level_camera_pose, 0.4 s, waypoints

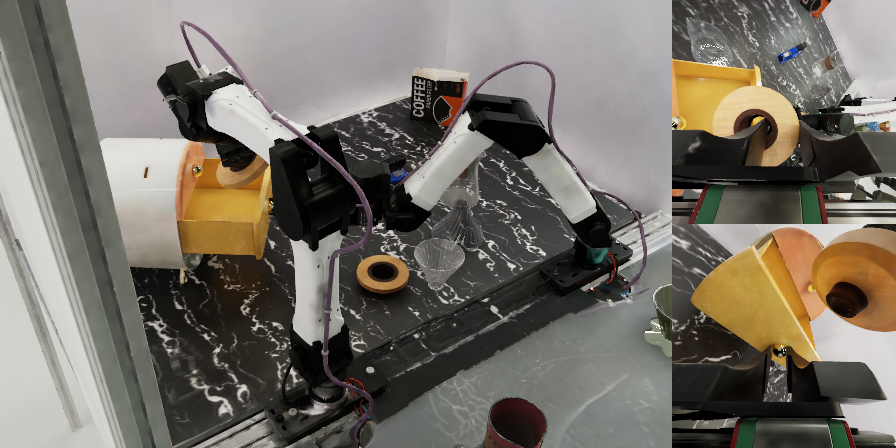R -114 796 1070, -100 1 5, 1 -87 50, 22. L -129 668 1065, 40 53 75, 87 -48 -13, 44. Camera 938, 0 62 79, 100 0 0
R471699518400501505501413550022 L468667516540553575587452487044

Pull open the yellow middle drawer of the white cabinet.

R471698517400500505502413550000 L464678516545555570585451484000
